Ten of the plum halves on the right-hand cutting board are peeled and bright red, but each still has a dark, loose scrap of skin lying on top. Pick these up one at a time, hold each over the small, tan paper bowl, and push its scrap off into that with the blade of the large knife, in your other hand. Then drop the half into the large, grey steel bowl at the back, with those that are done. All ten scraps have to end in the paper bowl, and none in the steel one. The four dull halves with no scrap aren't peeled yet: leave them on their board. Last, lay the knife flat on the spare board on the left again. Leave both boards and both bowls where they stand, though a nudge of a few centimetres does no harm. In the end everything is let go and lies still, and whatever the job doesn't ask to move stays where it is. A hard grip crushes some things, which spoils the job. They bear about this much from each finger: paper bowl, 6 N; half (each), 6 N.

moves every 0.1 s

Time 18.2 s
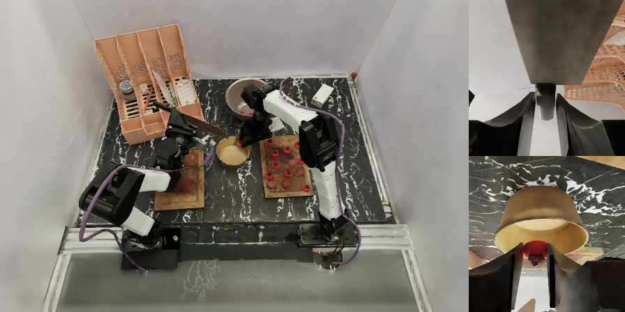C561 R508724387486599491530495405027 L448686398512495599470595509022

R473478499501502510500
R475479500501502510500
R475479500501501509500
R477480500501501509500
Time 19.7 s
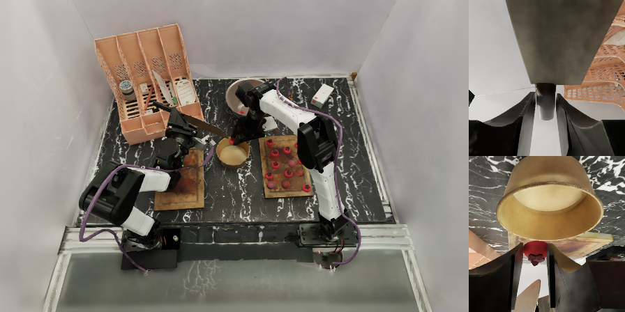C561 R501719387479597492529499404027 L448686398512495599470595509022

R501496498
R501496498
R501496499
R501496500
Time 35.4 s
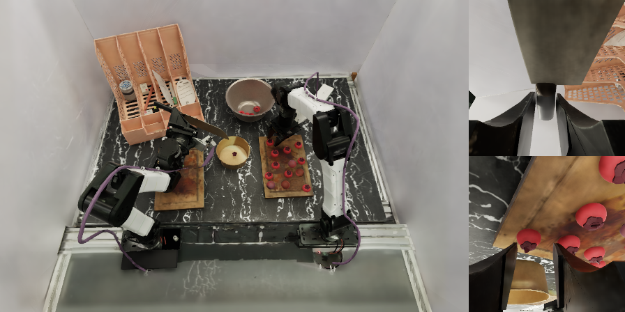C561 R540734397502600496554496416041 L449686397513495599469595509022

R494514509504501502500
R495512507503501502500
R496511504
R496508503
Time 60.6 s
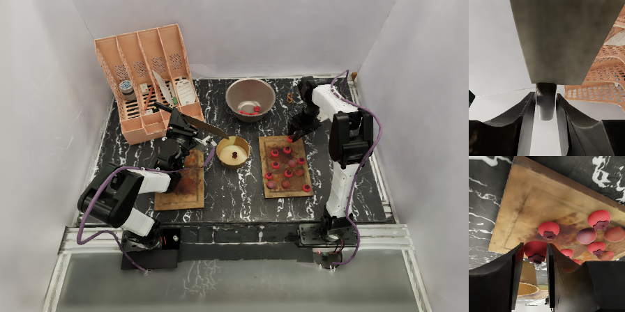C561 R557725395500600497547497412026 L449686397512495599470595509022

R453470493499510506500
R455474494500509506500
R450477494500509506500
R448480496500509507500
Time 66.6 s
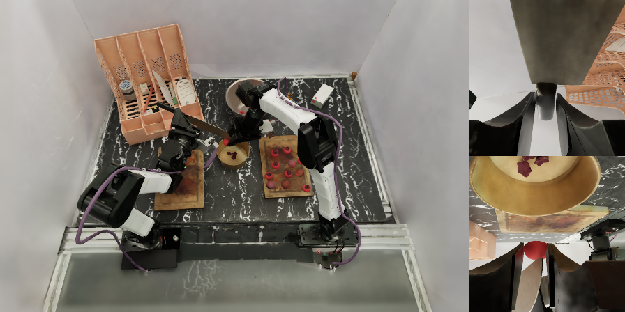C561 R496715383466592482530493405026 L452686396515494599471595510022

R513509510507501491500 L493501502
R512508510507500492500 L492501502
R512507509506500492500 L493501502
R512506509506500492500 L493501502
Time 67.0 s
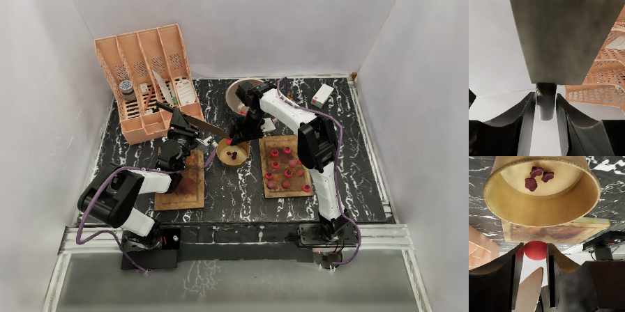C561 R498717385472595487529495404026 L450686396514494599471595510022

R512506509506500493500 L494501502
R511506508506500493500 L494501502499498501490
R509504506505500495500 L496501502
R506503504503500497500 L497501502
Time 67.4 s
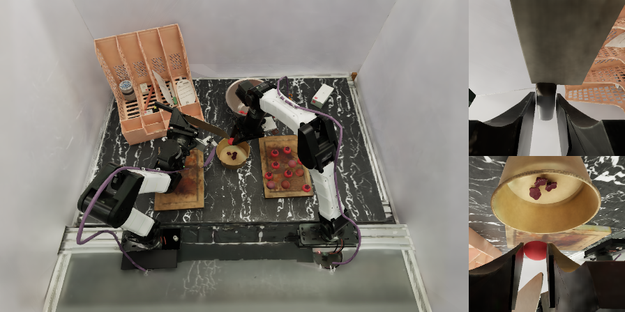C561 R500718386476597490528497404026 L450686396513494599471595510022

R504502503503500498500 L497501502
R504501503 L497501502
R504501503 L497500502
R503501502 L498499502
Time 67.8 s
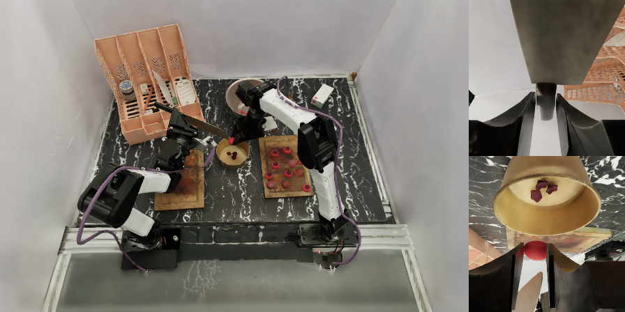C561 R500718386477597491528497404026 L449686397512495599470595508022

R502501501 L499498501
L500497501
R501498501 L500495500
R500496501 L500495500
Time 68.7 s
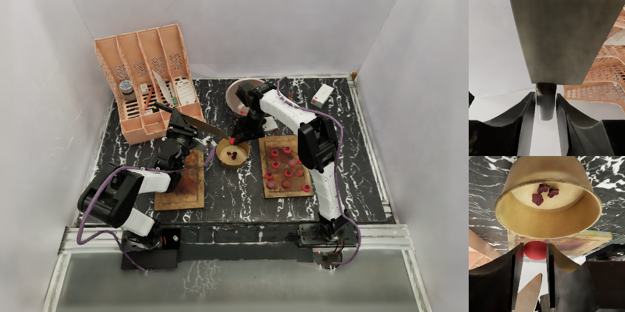C561 R501719387478597492528499404026 L449687397512496599469595508022

R500497499 L500497500
L500497500
hold
hold
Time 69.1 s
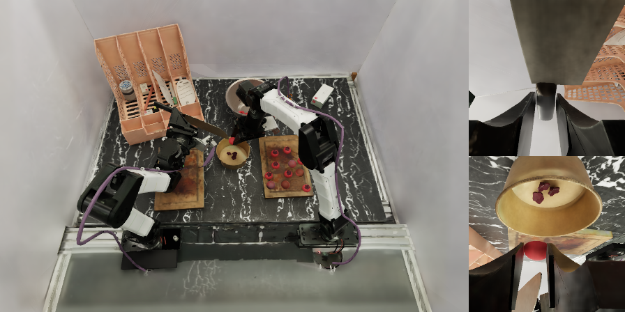C561 R501718387478597493528499404026 L449686397512495599470595508022

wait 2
R510497505501500500500
R520493510503499500500
R523484519510498500500
R524477528517498500500
R516473532522498499500
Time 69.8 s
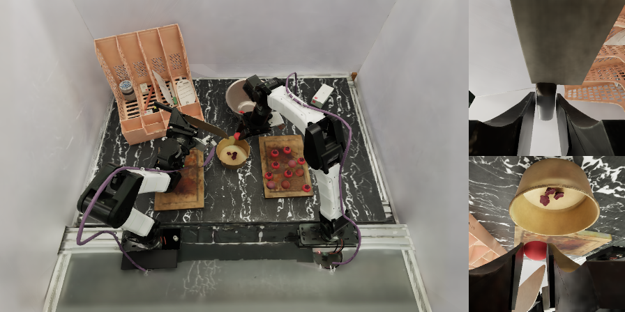C561 R506713391477597500529507404026 L449686397512495599470595508022

R507473532525497499500
R501475535526497499500
R499478538526497499500
R500480545526497499500
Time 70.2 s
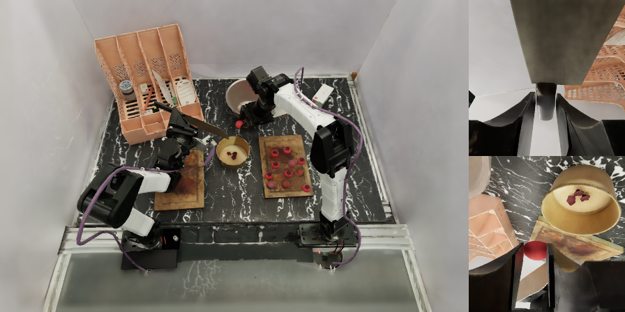C561 R507705398477595521531528409026 L449686397512495599470595508022

R501480550527497499500
R502485543522498499500
R506486548520499500500
R510488553518500500500
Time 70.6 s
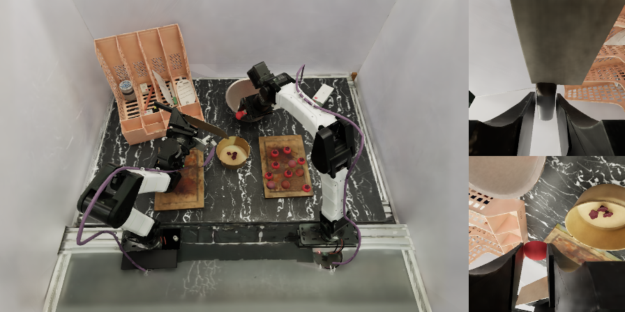C561 R508702407476591535534542416026 L449686397512495599470595508022

R511489556517500500500
R510497561515500500500
R508511560512499499500
R506522555509499498500
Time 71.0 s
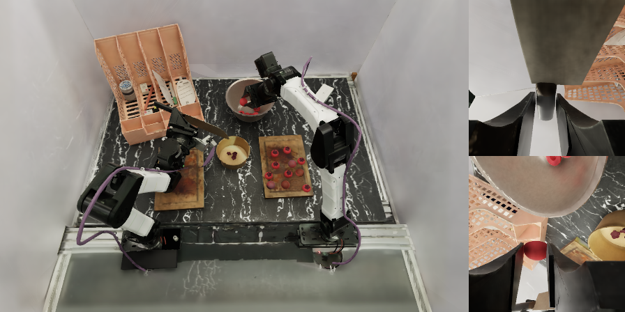C561 R511699421476586545533551421026 L449686397512495599470595508022

R504520541507499499500
R501518534507499500500
R498514530507498500500
R497517530507498501500
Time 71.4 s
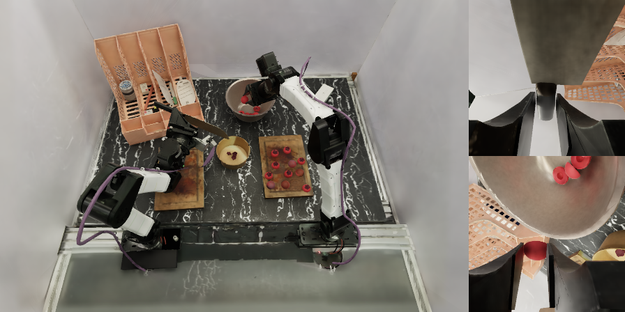C561 R512703426476585548534553423026 L449686397512495599470595508022

R498522528505499500500
R499520526505499501500
R499516524505499501500
R499515522504499501500
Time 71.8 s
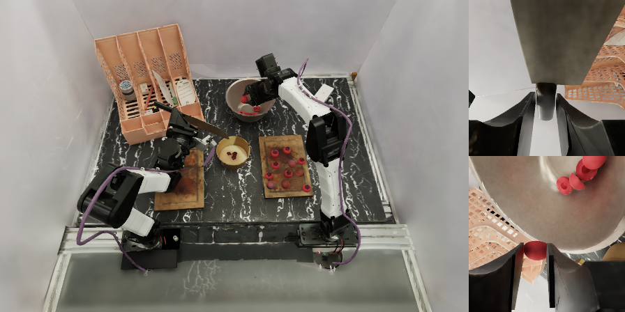C561 R512707430476584549535555424026 L449686397512495599470595509022

R499517521503499501500
R499519520
R498516519503499501500
R498510517503500501516
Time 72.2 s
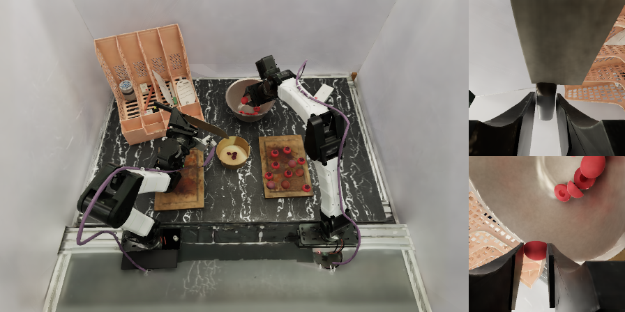C561 R513710431476584549535554424028 L449686397512495599470595509022

R498506515503501501516
R498506514503500501512
R498506514503500501500
R498506514503500501500
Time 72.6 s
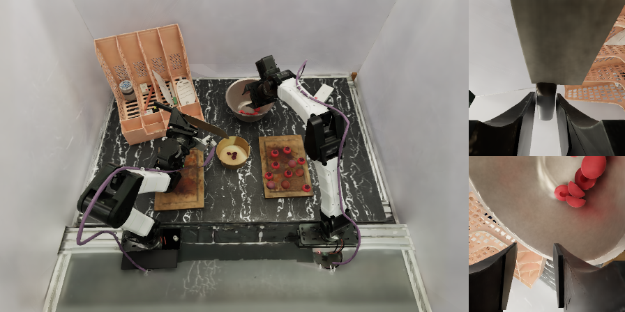C561 R513710431476584549535554424041 L449686397512495599470595509022

R498506514503500501500
R498506514503500501500
R499505513
R500503510
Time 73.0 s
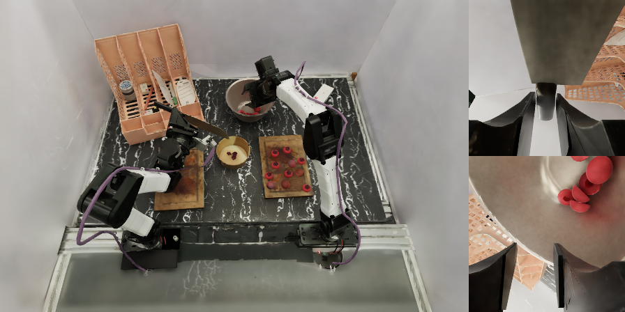C561 R512712434476583550535555424041 L449686397512495599470595509022

R500500506
R500497503
R499497500
hold
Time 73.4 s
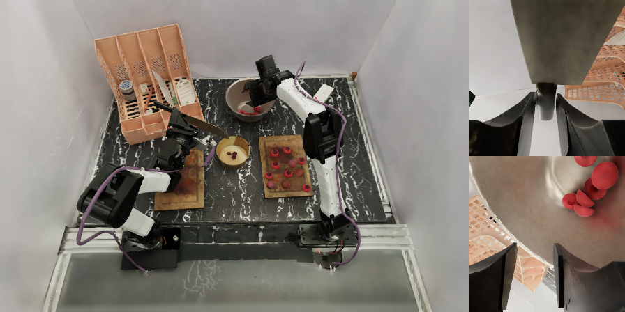C561 R512712435476582551534557425041 L449686397512495599470595509022

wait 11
R508492493499500499500
R517485488498500499500
R527478480496499498500
R536471474495499497500
R538468472495499497500
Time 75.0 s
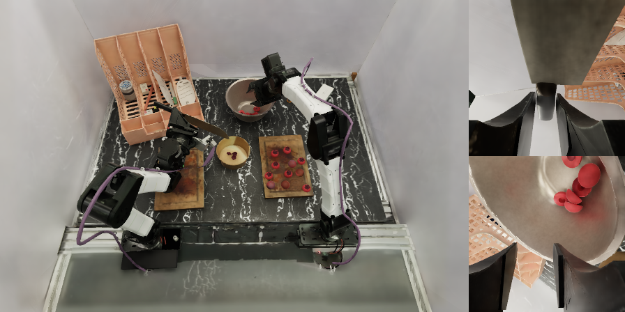C561 R518707432477584549536554424041 L449686397512495599470595509022

R538475467493498496500
R537486461490498495500
R535495459489497494500
R535501457487497494500
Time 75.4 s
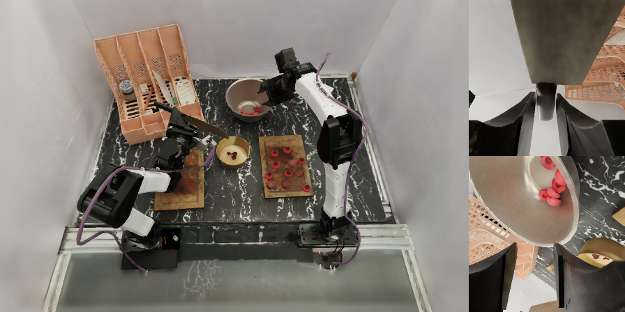C561 R529701424480588544538548421041 L449686397512495599470595509022

R535502455488497494500
R533503456488497494500
R533506454488497493500
R532508455488496493500
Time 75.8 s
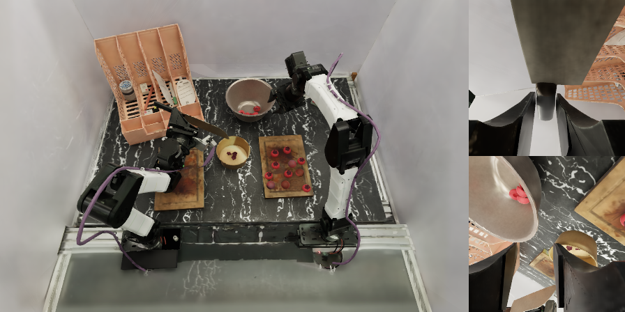C561 R538702414484592534543538418041 L449686397512495599470595509022

R530512456488497494500
R531516456487497493500
R530520457486497493500
R528520459487496493500
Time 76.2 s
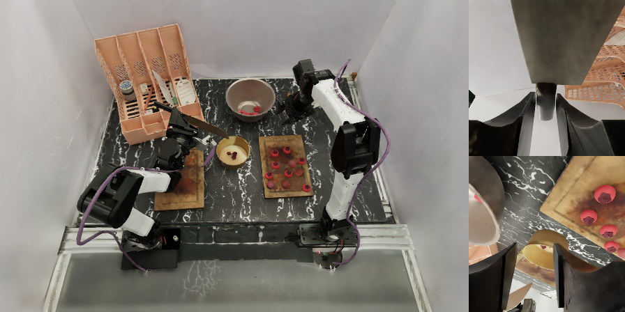C561 R546707403488596524547526416041 L449686397512495599470595509022

R526526461486496493500
R525530463486496492500
R523531466486497492500
R518523474489498493500
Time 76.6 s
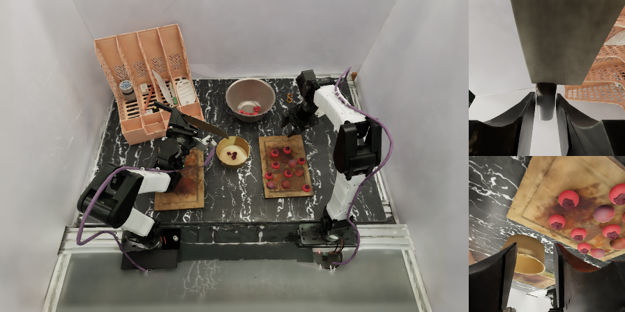C561 R551715395491599512551515415041 L449686397512495599470595509022

R515522482491498493500
R513523486492498493500
R513528486491499492500
R513531487491499492500
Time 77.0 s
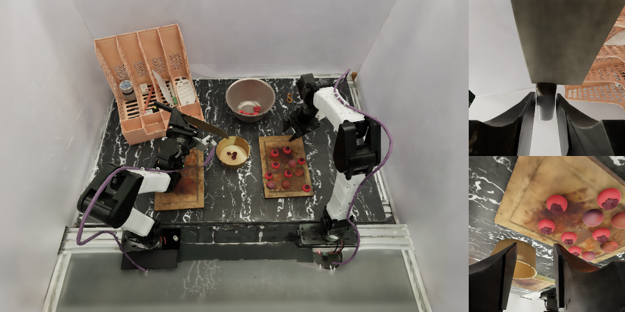C561 R552718393494600508553510416041 L449686397512495599470595509022

R512529488491499493500
R511525490493499494500
R510522491494499494500
R510522491494500494500
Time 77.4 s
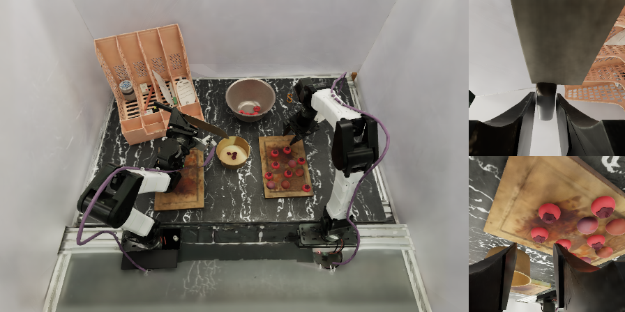C561 R553722392497600505555506416041 L449686397512495599470595509022

R509522491493500494500
R509520491493500495500
R508516490494501496500
R507511490495501496500
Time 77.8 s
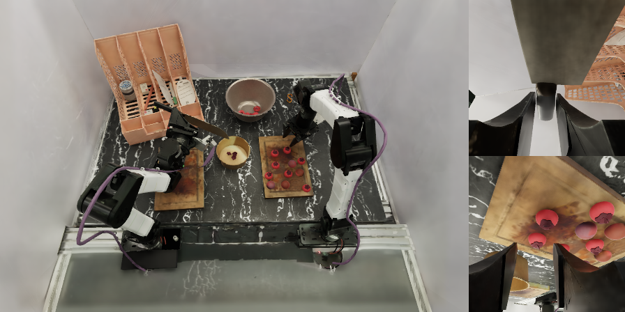C561 R554725392498600502555503416041 L449686397512495599470595509022

R506510490495501496500
R506509491495501497500
R506509491495501497500
R506509492496501497500
R506509492496501497500
R506509492496501497500
R506508492496501497500
R505507494497501497500
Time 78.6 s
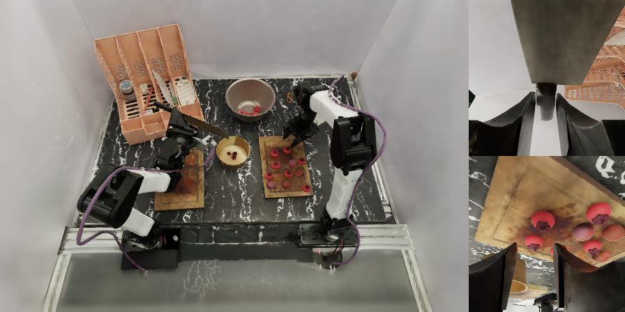C561 R554726390499600501555501416041 L449686397512495599470595509022

R504505496497501498500
R503503497
R502501498
R501499498
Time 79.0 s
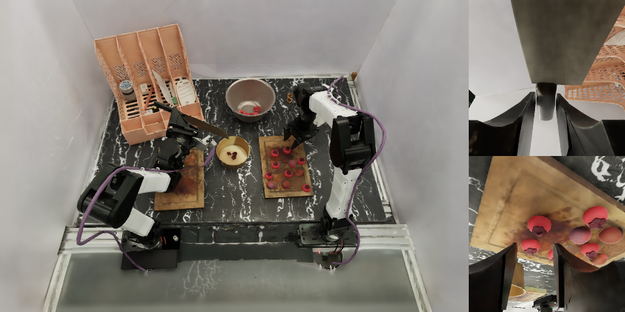C561 R555728390500600499555499416041 L449686397512495599470595509022

R501498498
R500498499
hold
hold
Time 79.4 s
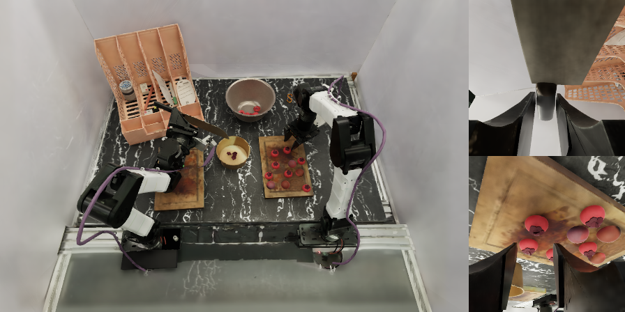C561 R555728389501600498555498416041 L449686397512495599470595509022

hold
R499499502
R499499502
R499499502
R499499502
R499499502
R499499502
R499499502
R499499502
R499507504502500500500
R499515506503500500500
R499521505
R500527501
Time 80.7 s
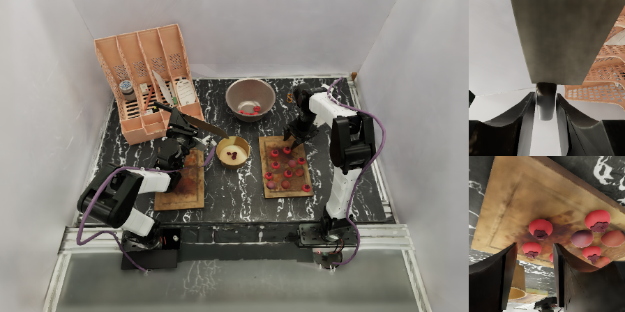C561 R555730390500600500554500416041 L449686397512495599470595509022

R500526499
R500522500
R500518500500500500500
R500516498
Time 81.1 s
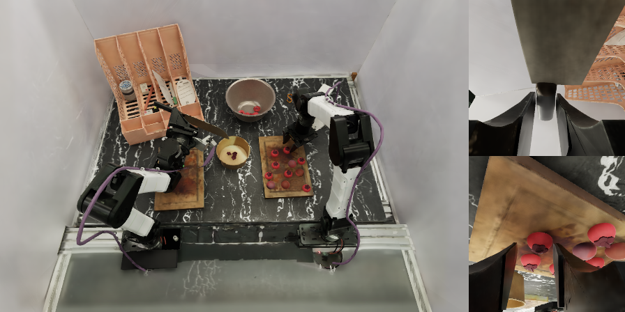C561 R555734390500600500554500416041 L449686397512495599470595509022

R500513497
R500511496
R500508498499500499495
R500508497499500499495
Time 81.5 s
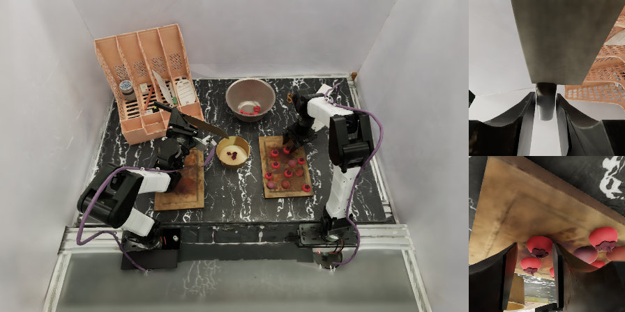C561 R555736390500600500554500416039 L449686397512495599470595509022

R500508497498500499495
R500507497499499500495
R500506497499499500495
R500504497499499500495
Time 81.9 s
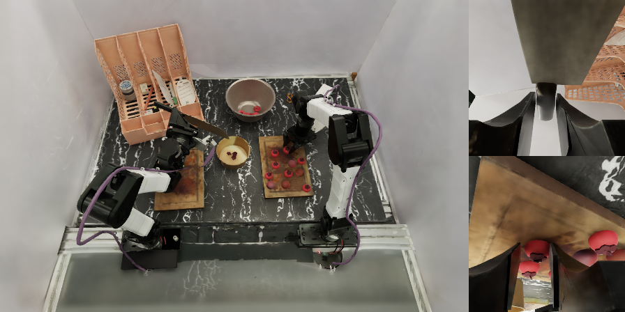C561 R555737390500600499554499416032 L449686397512495599470595509022

R500502499500499500495
R500501499500499500495
R500501499500499500495
R500501499500499500495
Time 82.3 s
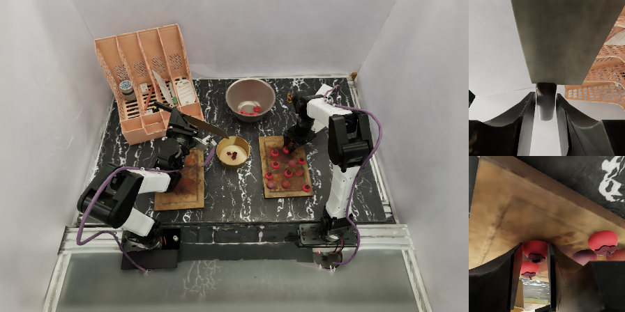C561 R555737390500600499554499416027 L449686397512495599470595509022

R500501499500499500495
R500501499499500500495
R500501498499500500508
hold
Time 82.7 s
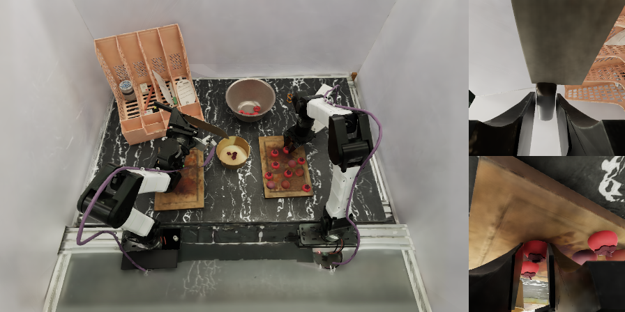C561 R555737390500600499554499416026 L449686397512495599470595509022

R499490499
R498479499500502500500
R491463500499505501500
R484446500499507501500
R468439505501511503500
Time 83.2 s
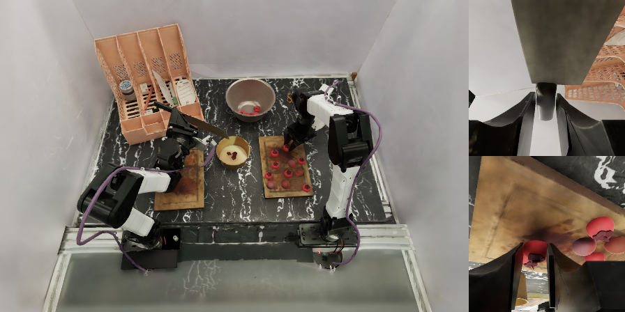C561 R554732391501600498551498414026 L449686397512495599470595509022

R454441501500512505500
R448455495498512506500
R447466493497513507500
R455477494496512507500
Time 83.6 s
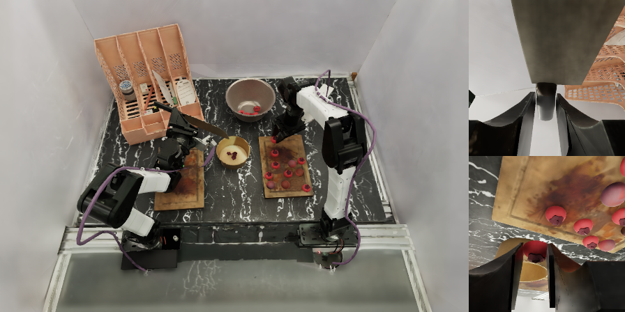C561 R540721391497600499544501410026 L449686397512495599470595509022

R455485495495512507500
R453490497495511507500
R451490497496510507500
R447489495496509508500
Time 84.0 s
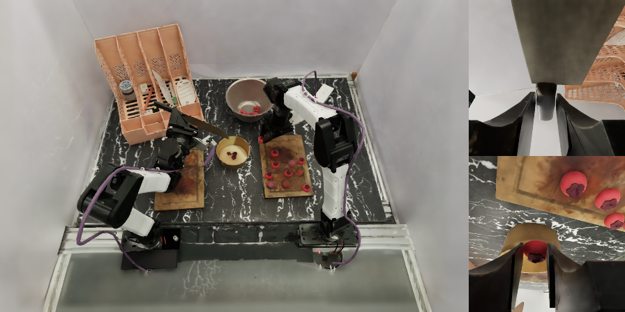C561 R527721391494600497538499407026 L449686397512495599470595509022

R447487494496509509500
R448487494496509510500
R461487495496508508500
R465487495497507508500
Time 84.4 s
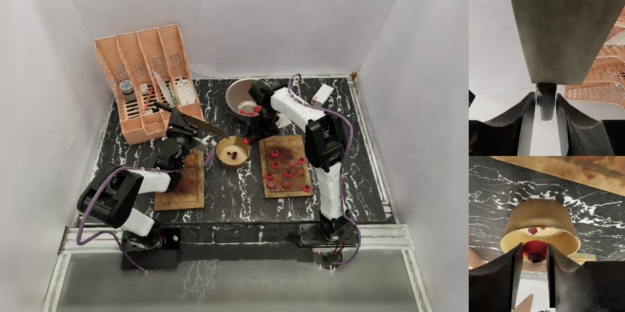C561 R515721389489599495533499406026 L449686397512495599470595509022

R468487496497506508500
R468487495498504509500
R467487496498503509500
R470487497499503508500
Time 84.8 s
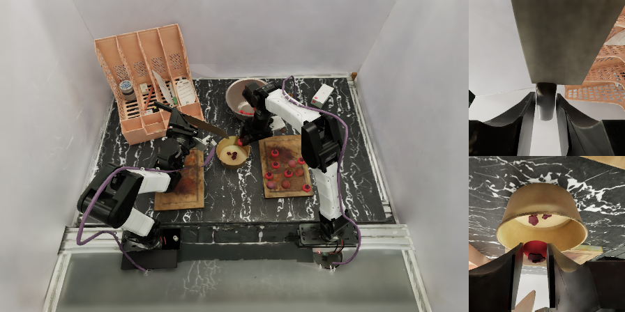C561 R508722388485599493531498405026 L449686397512495599470595509022

R473486500499503508500
R476486500500503508500
R478486500500502507500
R479486500500502507500
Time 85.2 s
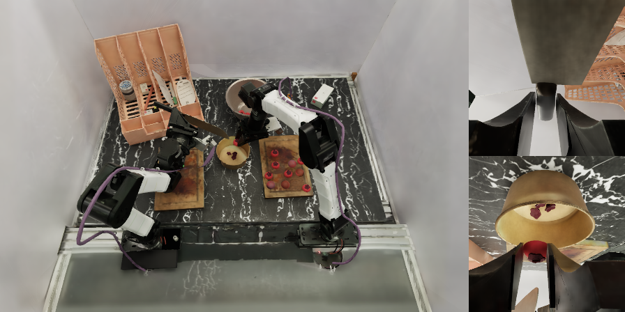C561 R505721387483598492529498404026 L449686397512495599470595509022

R481486499500501507500
R485487500500501505500
R490487500500501504500
R491487500500501504500
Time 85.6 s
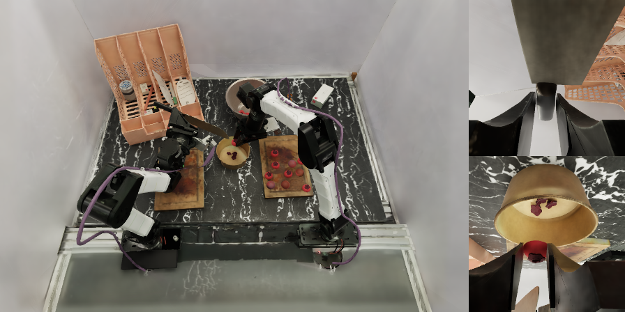C561 R503721387482598492529498404026 L449686397512495599470595509022

R492487500500500504500
R491487500500500504500
R491488499500500504500
R492487499500500504500
R492488500500500504500
R492488499500500504500
R494491498
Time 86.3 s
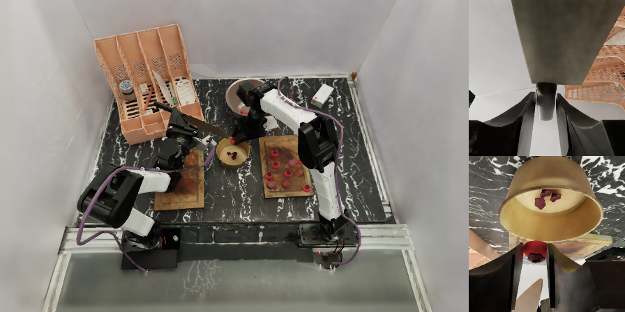C561 R502719388479598493529500404026 L449686397512495599470595509022

R497495496
R499497497
R501498499
R501498500
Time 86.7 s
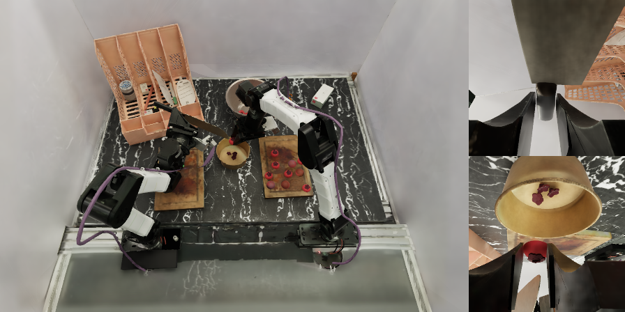C561 R501719387478597492529499404026 L449686397512495599470595509022

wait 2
R497497498499500502500 L502502500499501500490
R493494495497500505500 L505505500
R491493493496500506500 L506505500499502501490
R490492492495500507500 L507504499
